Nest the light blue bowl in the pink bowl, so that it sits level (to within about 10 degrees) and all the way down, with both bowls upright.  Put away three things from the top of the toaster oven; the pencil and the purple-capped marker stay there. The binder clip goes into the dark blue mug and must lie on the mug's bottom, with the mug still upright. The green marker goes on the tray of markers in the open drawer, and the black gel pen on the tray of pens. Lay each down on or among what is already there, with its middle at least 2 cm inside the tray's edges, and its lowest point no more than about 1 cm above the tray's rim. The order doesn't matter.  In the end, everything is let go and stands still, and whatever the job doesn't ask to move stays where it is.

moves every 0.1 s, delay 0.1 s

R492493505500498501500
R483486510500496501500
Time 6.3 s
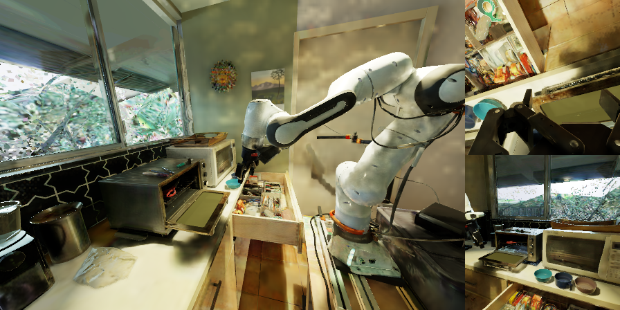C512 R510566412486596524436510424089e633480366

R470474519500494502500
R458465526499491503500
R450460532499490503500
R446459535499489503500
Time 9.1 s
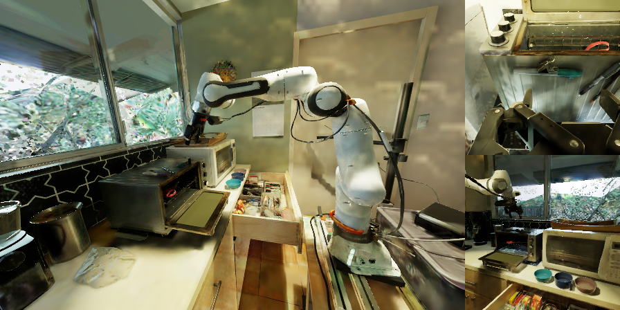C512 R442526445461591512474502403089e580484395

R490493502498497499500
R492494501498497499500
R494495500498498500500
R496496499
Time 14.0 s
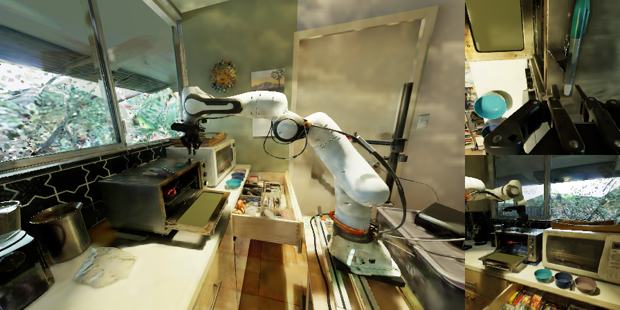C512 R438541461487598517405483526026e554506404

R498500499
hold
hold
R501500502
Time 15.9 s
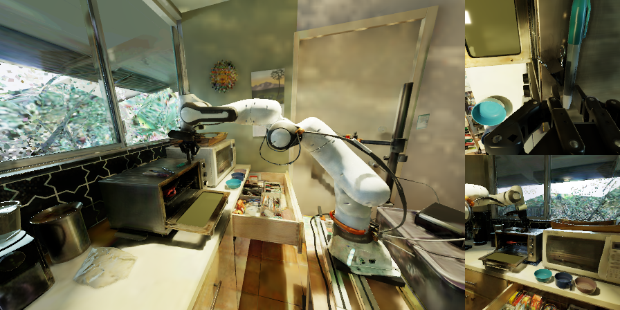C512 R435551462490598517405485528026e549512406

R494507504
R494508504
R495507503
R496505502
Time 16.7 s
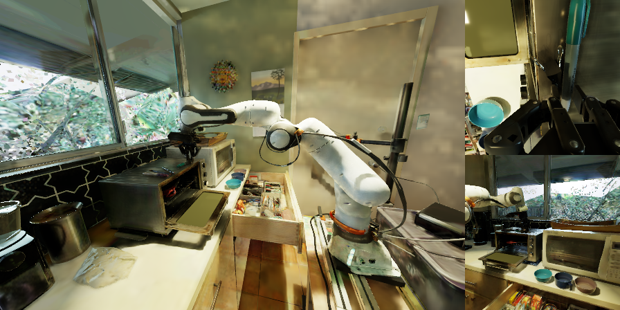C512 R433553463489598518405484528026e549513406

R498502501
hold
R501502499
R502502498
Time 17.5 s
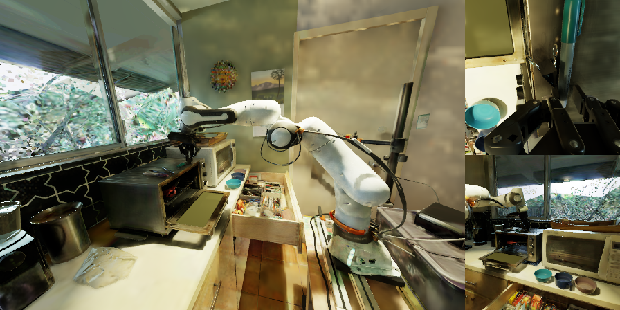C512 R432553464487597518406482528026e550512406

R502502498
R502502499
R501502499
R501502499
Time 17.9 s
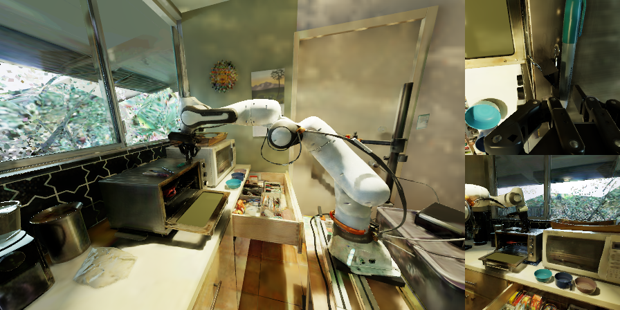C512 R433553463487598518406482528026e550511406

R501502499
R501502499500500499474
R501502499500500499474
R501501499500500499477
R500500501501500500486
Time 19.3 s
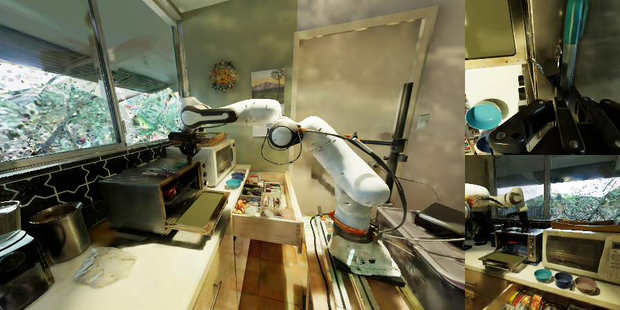C512 R433553463487598517406483528015e551510406

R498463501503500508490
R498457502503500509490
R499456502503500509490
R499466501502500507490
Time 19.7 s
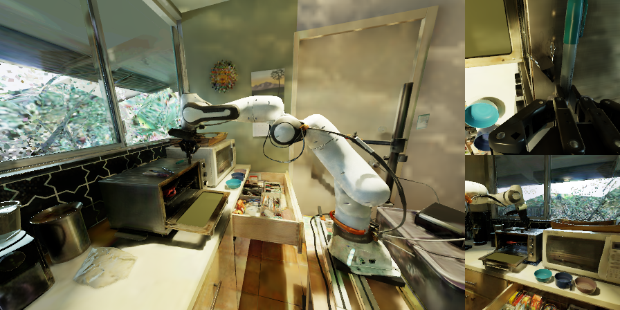C512 R433546463482596519407477528013e553507405

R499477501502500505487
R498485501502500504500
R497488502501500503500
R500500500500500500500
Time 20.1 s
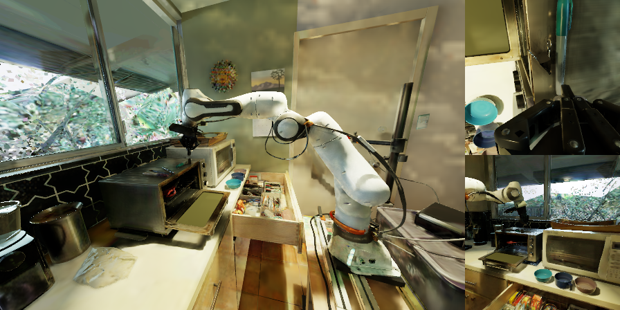C512 R433543462480596520407475528000e555504404

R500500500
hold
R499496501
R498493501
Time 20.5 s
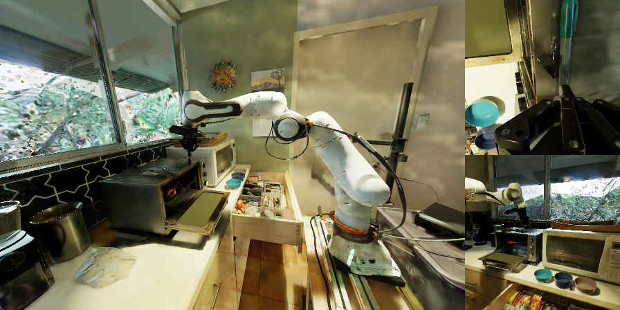C512 R434545462482596519407477528000e555504404

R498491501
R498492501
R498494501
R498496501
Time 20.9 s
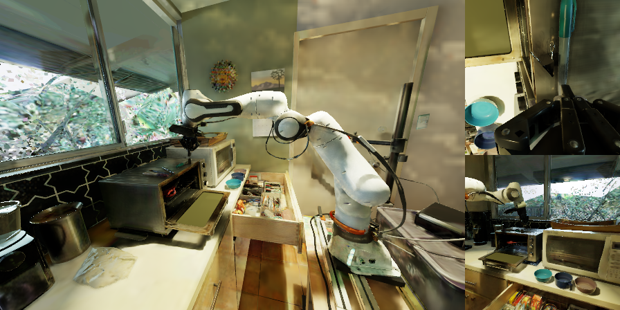C512 R434543462481596519407476528000e555504404

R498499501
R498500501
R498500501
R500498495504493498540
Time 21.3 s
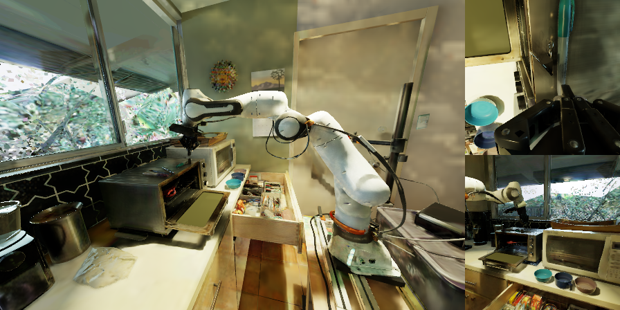C512 R434543462480596519407475528000e555504403

R501497489507486495540
R503496483510480493537
R506496479511477491527
R509497478511476490518
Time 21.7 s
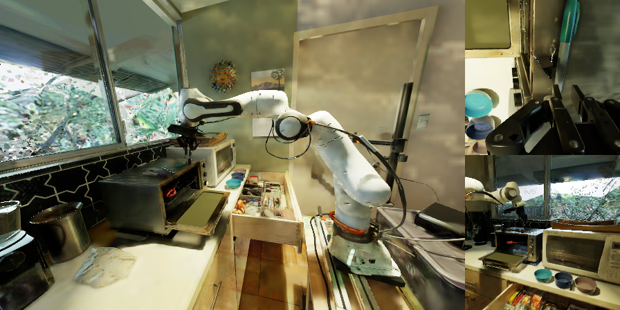C512 R432542458482595525403478513032e556503401

R511498479511475490508
R512500480511474490500
R513501482510476491500
R513502486507481492500
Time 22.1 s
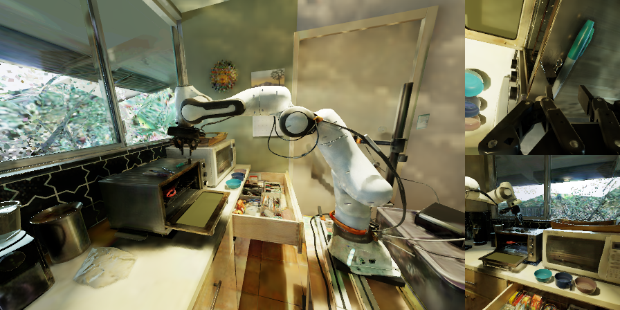C512 R433540452483593532402486488040e557499397

R513503488506484493500
R512504490505485494500
R511504491506486494500
R511504492505487494500
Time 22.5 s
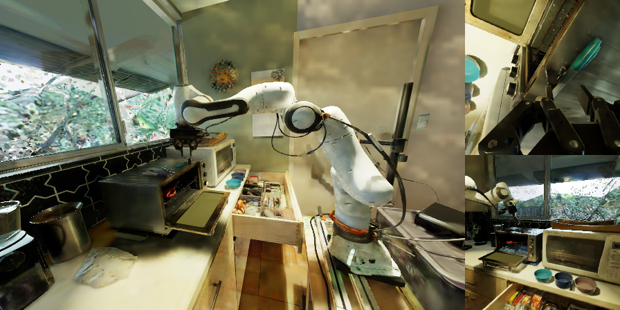C512 R434540449484592535403492476040e560497395

R511504491505487494500
R510504491505487495500
R510503494504489495500
R509503496503492496500
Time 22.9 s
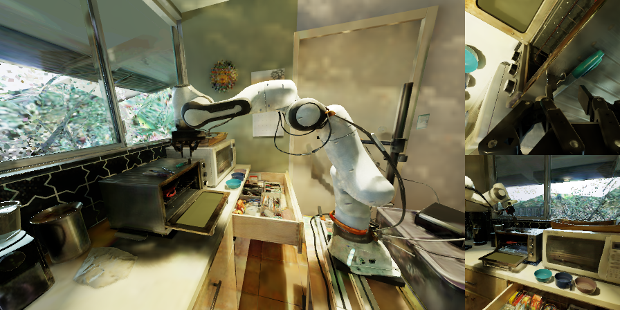C512 R435541446483591539406498465040e562495393

R509502499501494497500
R507502501501496498500
R507502501500497498500
R507502501500497498500
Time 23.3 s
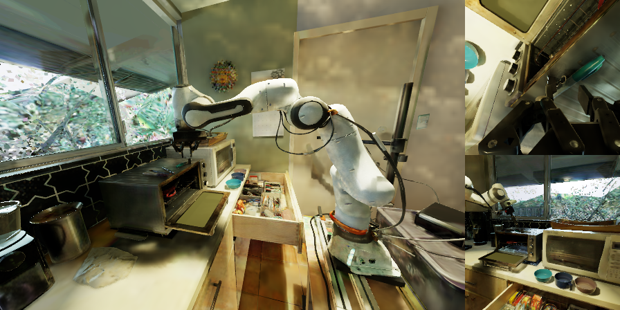C512 R435541445484591539407499463040e563494393

R506502501
R504501502
R502501502
R501500502
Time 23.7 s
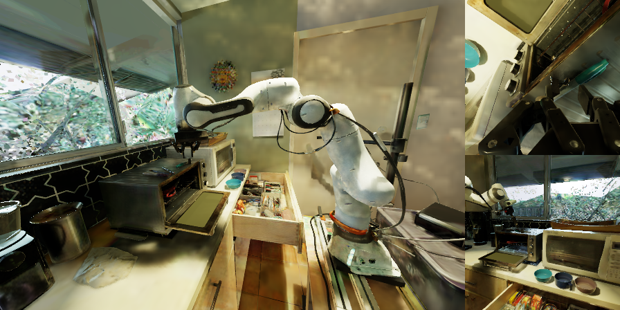C512 R437542445484591539408501461040e564493393

hold
hold
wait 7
R497508502500499501500
R495514504
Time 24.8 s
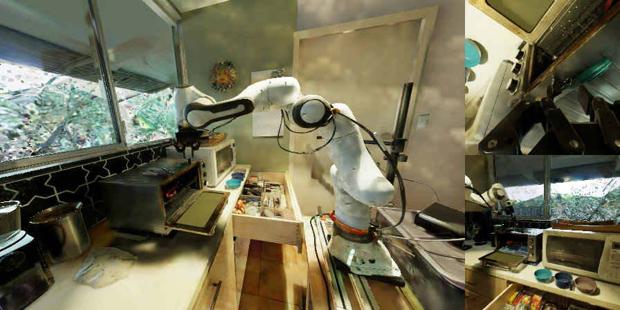C512 R437542446484591539408501461040e564493393

R496516504
R497518505
R496516505
R496515505
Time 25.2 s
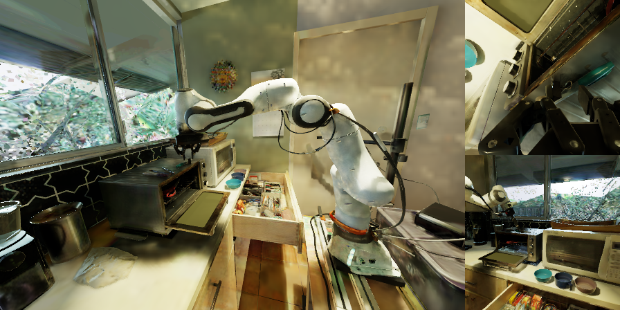C512 R436546447483591539408500460040e564493393

R496512505
R496511505
R496511505
R496510504
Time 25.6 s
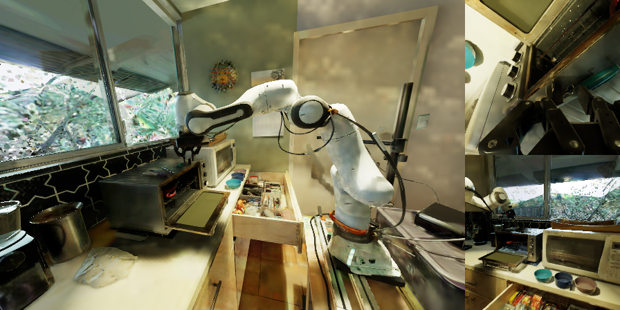C512 R436548448483591539408500460040e564493394

R496510504
R496510504
R497508503
R497507503
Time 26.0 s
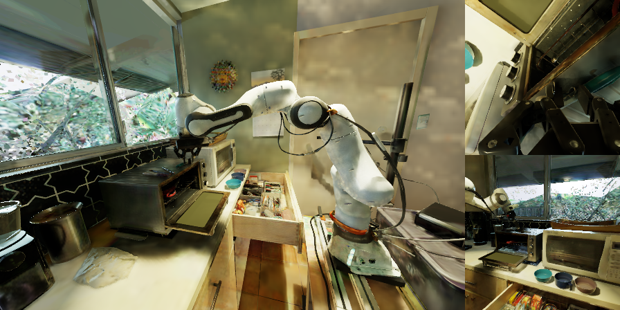C512 R435550448483591539409500460040e564494394

R497505502
R497504502
R497504502
R497504502
R498503501
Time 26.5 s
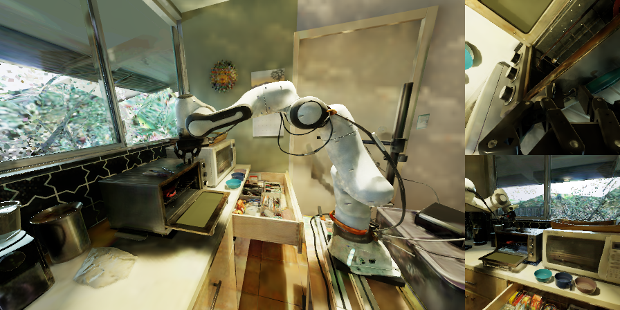C512 R435551449483591538409500460040e563494394

R498502501
hold
hold
hold
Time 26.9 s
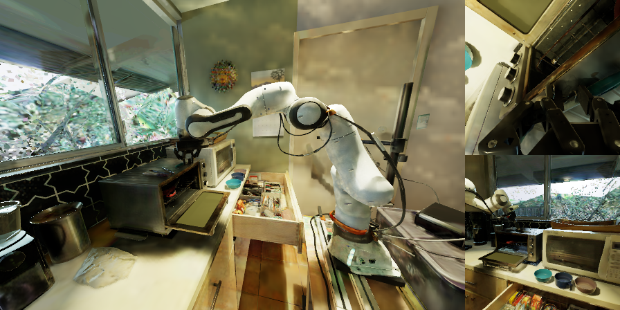C512 R435551449483591539409500460040e563494394

hold
hold
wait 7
R500500500500499500460
R501500500500499500460
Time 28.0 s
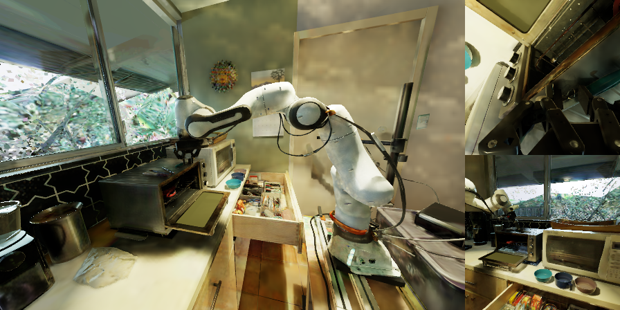C512 R434551449483591539408500460037e563494394

R501500500500499500463
R501500500500499500469
R501500500500499500469
R501500500500499500469
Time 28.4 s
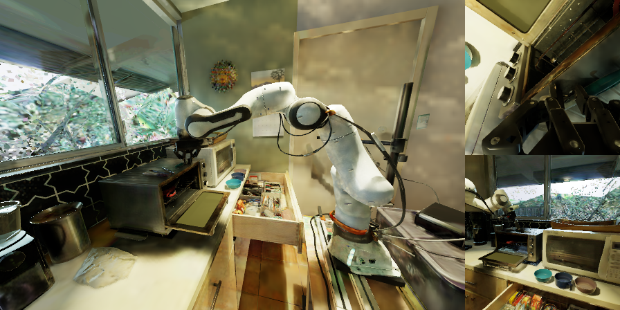C512 R434551449482591539409500460031e563494394

hold
hold
hold
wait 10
R504490499
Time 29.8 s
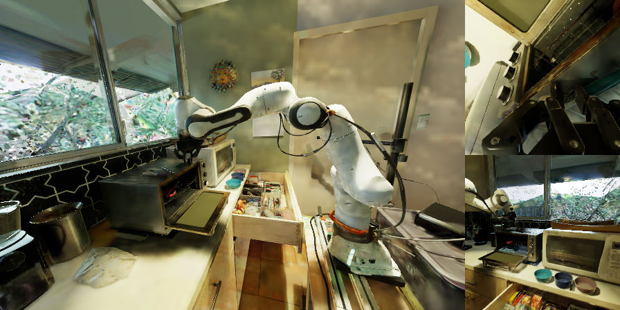C512 R434551449482591539409500459031e563494394

R506481499
R517469504499499499490
R528461508499498499490
R539470515498496498490
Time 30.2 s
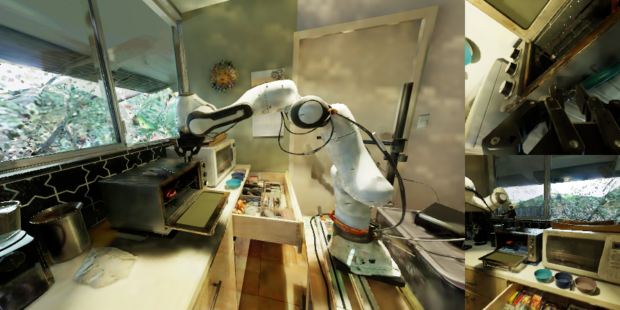C512 R436545450481590539409499458031e566492394

R546483519498495497490
R548496521498494497490
R546505522498493497490
R544509522498493499490
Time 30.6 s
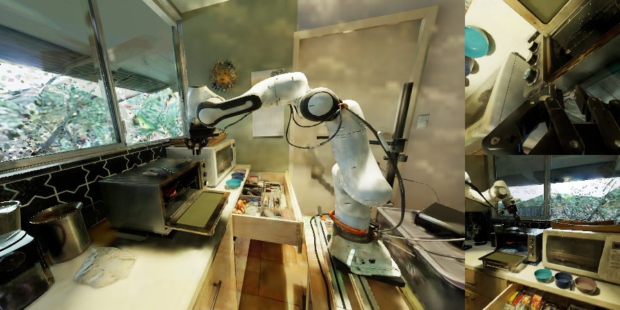C512 R447540456481591537412501453031e574487394

R541510522498493499490
R540510523499492499490
R539510523499492500490
R537510523499492500490
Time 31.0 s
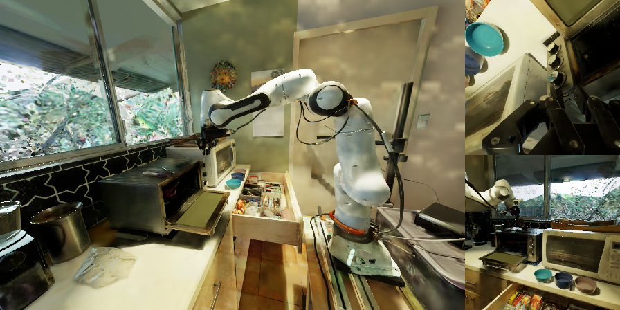C512 R461543466480592534416502446031e584482394

R536512525498492500490
R534512527498492500490
R531513527499492500490
R529514529499492500490
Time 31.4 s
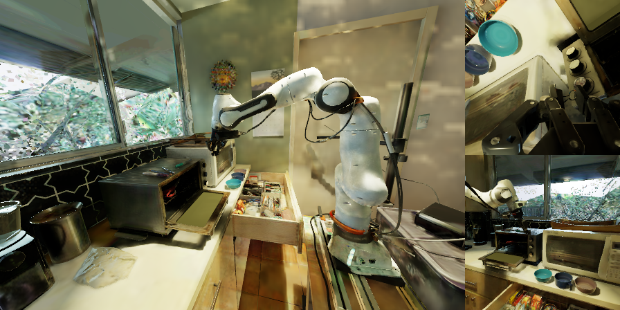C512 R472548474478593531420501440031e590480394

R527515529499492499490
R525515529499492499490
R522516531499492500490
R521517533500492500490
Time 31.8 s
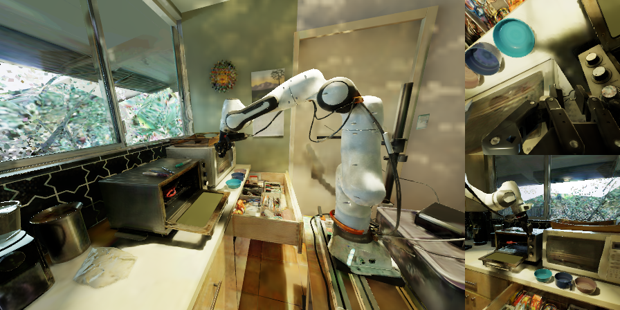C512 R481553484477593528425501434031e593480395

R519517533500492500490
R517519534500492500490
R514521536499492499490
R511522537499492499490
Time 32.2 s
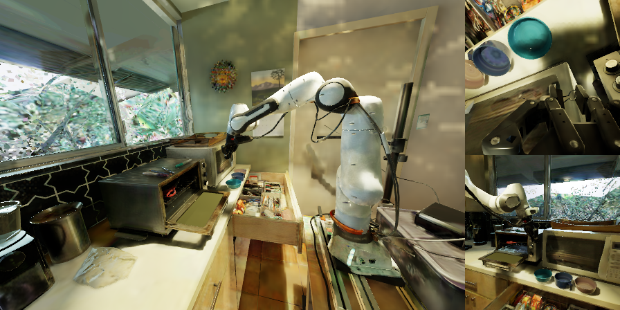C512 R490559493475594525430501429031e594480398

R510524540500492499490
R509525542500492499490
R508524541500492499490
R507523542500492499490
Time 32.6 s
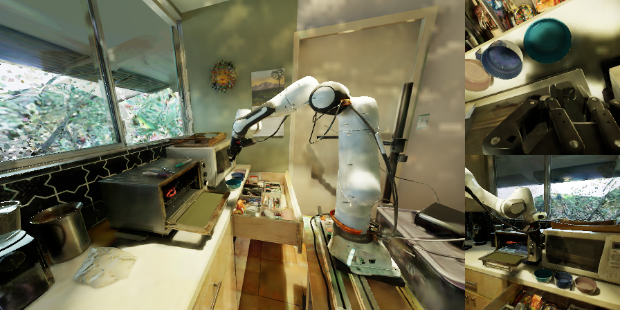C512 R497567503475594522436500424031e591481402

R506522544500492499490
R505521545500492499490
R505522547500492499490
R505523548500492499490
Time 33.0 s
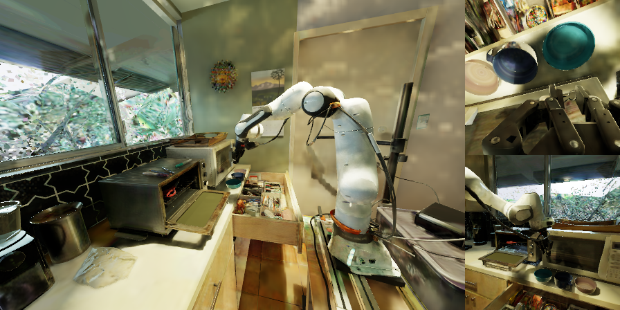C512 R503574513474595519441500419031e589484407

R504522546500493499490
R498515535500495499490
R496513531500495500490
R494511527500495500490
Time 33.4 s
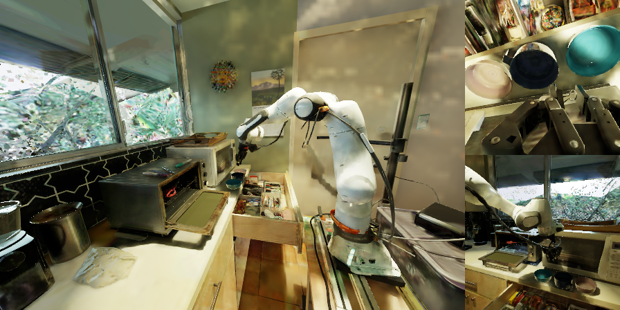C512 R508580522474595518445501416031e586487413

R495510526499495500490
R495509524499495500490
R494508522499496500490
R493507518498496500490
